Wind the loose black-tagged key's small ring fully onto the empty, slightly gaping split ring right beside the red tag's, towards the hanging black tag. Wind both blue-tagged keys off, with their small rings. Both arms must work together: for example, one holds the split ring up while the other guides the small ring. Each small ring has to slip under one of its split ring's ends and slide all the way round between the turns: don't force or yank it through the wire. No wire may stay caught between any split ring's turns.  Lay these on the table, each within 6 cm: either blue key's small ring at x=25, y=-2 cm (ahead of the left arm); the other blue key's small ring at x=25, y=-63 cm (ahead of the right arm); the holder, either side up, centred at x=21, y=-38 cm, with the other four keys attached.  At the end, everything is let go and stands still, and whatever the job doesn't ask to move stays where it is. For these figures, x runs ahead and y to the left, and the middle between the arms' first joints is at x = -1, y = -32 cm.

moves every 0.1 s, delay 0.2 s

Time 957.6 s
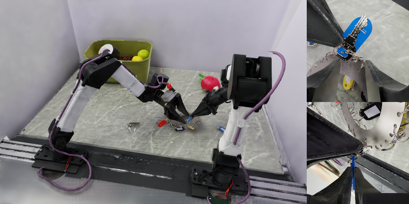C538 R538648422434574516562565455004 L534651420576515436435531431031

L501499502
L501499502
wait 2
R502501498 L502499500499497500500
R503501496 L503499500498495501500
R505501495 L503499499497493501500
R505502493 L503501500497491502500
R505502492 L504500499497490502500
R505502490 L506497500498489502500
R504502490 L506496502499491500500
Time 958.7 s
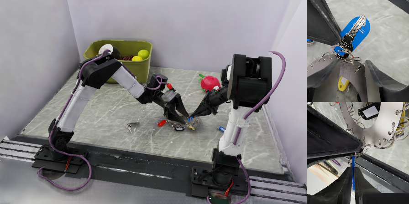C538 R538648422434574517562565457004 L534652420577514438436526428031

R502501490 L505495503500492499500
R501501491 L504495504501494499500
R500501491 L503496503501495499500
R500501491 L502496503502496499500
R500501491 L502496502502497498500
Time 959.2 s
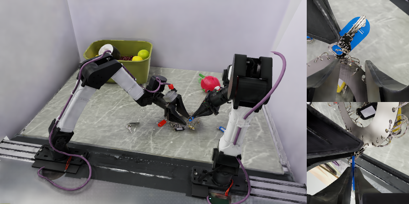C538 R539648422435574517563565457004 L535652419580515442440523423031

R500501492 L502496502502498498500
R500500495 L501497501
R501500498
hold
hold
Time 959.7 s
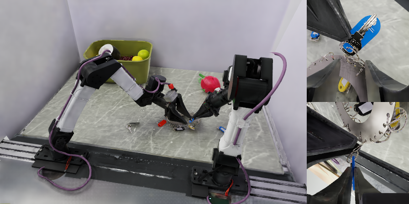C538 R539648420434574516562565456004 L535651420582514444443525422031

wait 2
L500501499501504501500
L500501498502508501500
L501501496503512501500
L502499496504515500500
L500502495503517501500
L497508494502518503500
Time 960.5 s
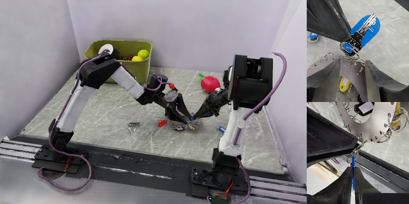C538 R539648420434574516562565456004 L537650420579516440438528426031

L495514493500514504500
L494520493498510504500
L492521493497507504500
L494520495496505503500
L496517496496504503500
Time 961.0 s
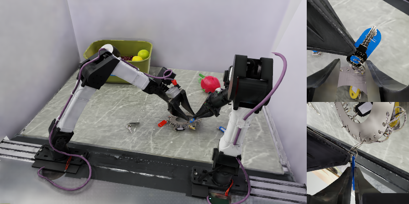C538 R540648420434574516562565456004 L537647419571520433430532436031

L497516497495504502500
L497514497495503503500
L498509498497502502500
L499501498
L501496500
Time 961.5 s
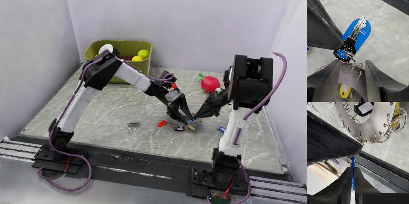C538 R540648420435574516562565456004 L536652418568520430427528437031

L501496500
L500498500
L500498500
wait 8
L500498501500495498500
L500498502500490497500
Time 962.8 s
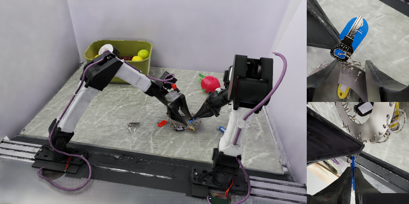C538 R540648420435574516562565456004 L536652418568519429427528438031

L500498502500491498493
L505493506501492498493
L506493508501494499494
L504496506501495501500
L502499505501496501500
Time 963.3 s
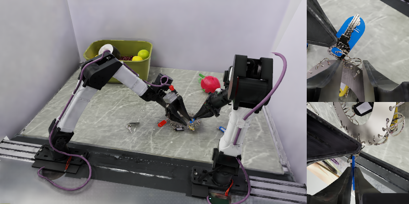C538 R540649420435574516562564455004 L535652417572516432431530434025

L502499504501496501500
L502498504501497501500
L501498502
L501496502
L500497501
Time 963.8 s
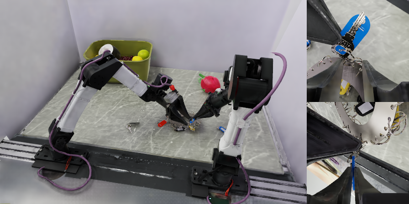C538 R540649420435574516562564455004 L536652418573517434433529432024

L500498500
L500499499500500500495
L500501499499500500495
hold
hold
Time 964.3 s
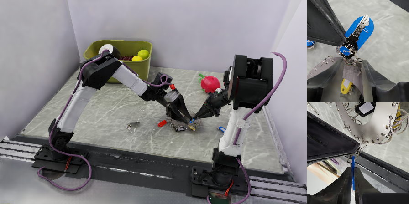C538 R540649420435574516562564455004 L536651419574518435433530432021

hold
hold
hold
hold
hold
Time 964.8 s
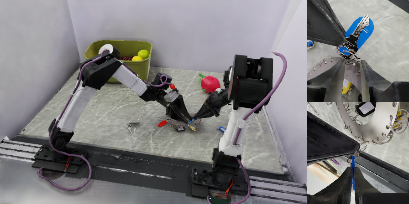C538 R540649420435574516562564455004 L536651419574517436434529431020

hold
hold
L500501500500501500495
L500501500500501500495
hold
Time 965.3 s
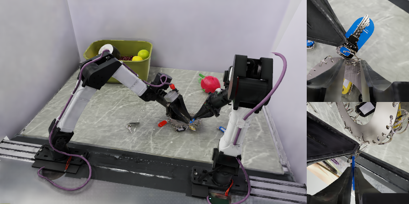C538 R540649420435574516562564455004 L536651419575517436434530431019

hold
hold
hold
hold
hold
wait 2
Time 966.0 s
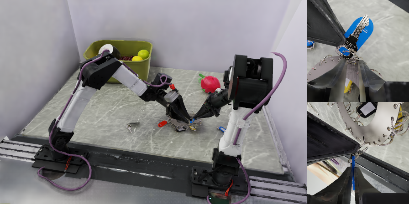C538 R540649420435574516562564456004 L536651419574517436434530431015

hold
hold
hold
hold
L500501499500500500516
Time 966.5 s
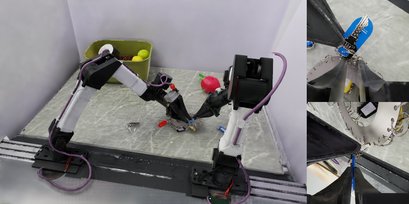C538 R540648420435574516562565456004 L536651419574518435433529432015

L500501499500500500516
L500501500500500500512
hold
hold
hold
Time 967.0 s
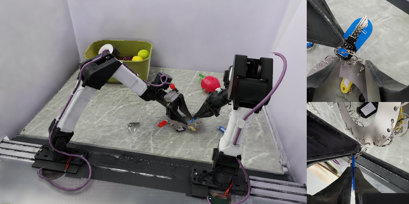C538 R540648420434574516562565456004 L536651418574517435433529432031

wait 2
L501501500498497501500
L502502499495494501500
L503503498492492502500
L501507498489490504500
L503508498488488505500
L504508498488487505500
L503507499491489504500
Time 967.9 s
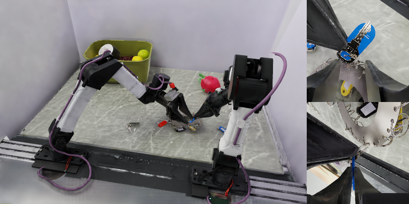C538 R540648420434574516562565456004 L537650418577513437436526428031

L503506501493492503500
L502505502496494503500
L500507502497495503500
L500508502497495503500
L500508502498495503500
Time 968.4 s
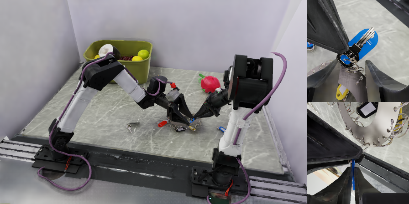C538 R540648420434574516562565456004 L538650417580510441440520422031

L499508501498496503500
L499507501499498502500
L500505500
L500502500
hold
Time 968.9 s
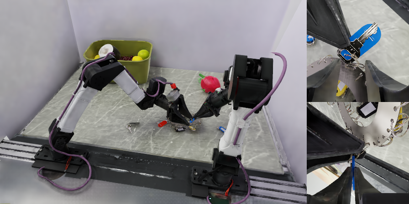C538 R540648420434574516562565456004 L538651418582511444443517420031

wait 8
L499499497502501498500
L499499496505503496500
L499499496505503497500
L499498497504502497500
L498499497502502498500
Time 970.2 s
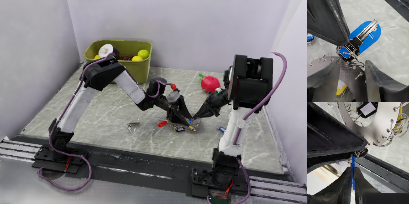C538 R540648420434574516562565456004 L538652418582511444443518420031

L498499497
L498499497
L498499497501501499493
L499498498501501499493
L499498499501501499494
L500497500
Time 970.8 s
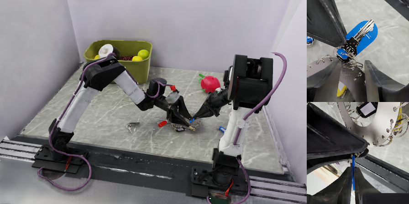C538 R540648420435574516562565456004 L537653417582511443442521421027

L500497500
L500498500
L500498500
L500498500
L500498500
L500498500
L500498500
L500498500500500500495
L500498500500500500495
L500498500500500500495
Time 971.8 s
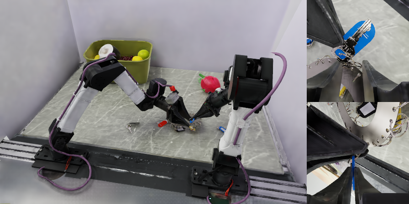C538 R540649420435574516562565456004 L537653417581511443442522422024

L500498500500500500505
L500498500
L500498500500500500490
L500498500500500500504
hold
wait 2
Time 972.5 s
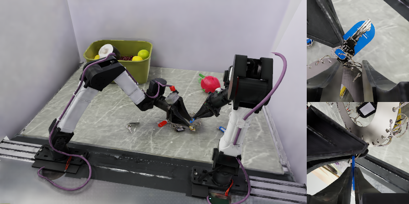C538 R540649420435574516562565456004 L537653417581511443442522422023

L500498500500500500490
hold
hold
hold
hold
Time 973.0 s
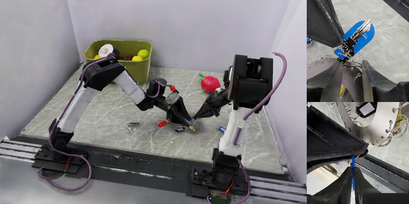C538 R540649420435574516562565456004 L537653417581511443442521421023

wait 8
R500500498 L501499501495499503490
R500500497 L501499501491499506490
R500501496 L501499501486498510490
R500500495 L502499502483498512490
R501500495 L503499503482498513490
R501499496 L504498504481498513490
R501499496 L504500504480498514490
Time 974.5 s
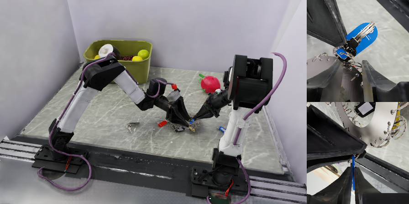C538 R540649419434574515562564455004 L537652416581511442441508419023

R501499496503499499497 L504501504480498514490
R502500496 L505502504480499514490
R502500497502499499497 L505502506480498513490
R502500498 L506503507480498513490
R502501497500499499497 L506505507480498513490
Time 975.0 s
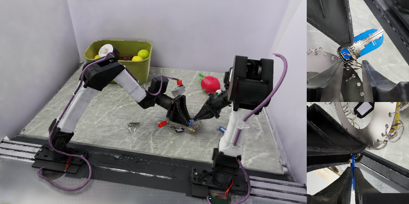C538 R540649418434574516561565454004 L537651415580512441444481419023

R502501497 L506505508480498513490
R502501497500500499497 L506507509479497515490
R502501497 L505508509478496515490
R502501497 L505508509478496516490
R502502497 L505509509483496513490
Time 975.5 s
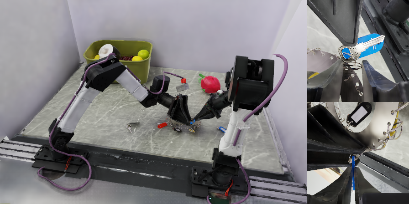C538 R540648418434573517560565453004 L537650415579511439448458426023

R501502497 L505510509488497509490
R501503497 L505510509492497506490
R501503497 L505510510494497505490
R501502498 L505510510495497504490
R502502498 L505510511496497504490
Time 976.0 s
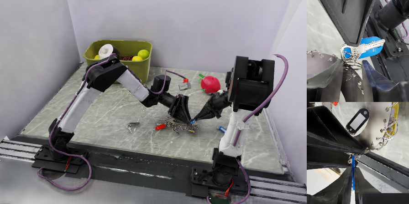C538 R540648418434573517560565454004 L537649415578510438454443432023

R501502499 L505510511497496503490
L504508510498496502490
L503507509500496501490
L503507509500495501490
R499500498 L502507508501495501490
